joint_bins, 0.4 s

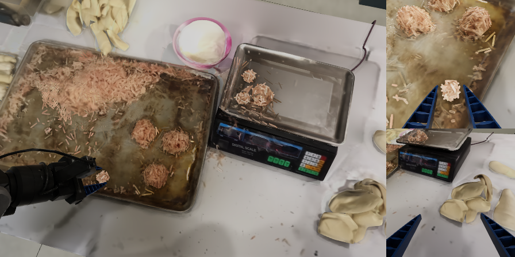R joints 51 -44 -70 -130 63 -66 52, 239 -408 142, 74 33 -58, 37 -93 -5, 101. L joints 25 61 29 -134 -86 -68 -53, 274 276 23, 40 -50 -77, -79 -61 -1, 41. Camera 204 -11 820, 32 8 -94, 25 -97 0

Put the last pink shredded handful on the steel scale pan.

128 128 128 128 128 128 128 255 131 131 123 130 127 135 131 103
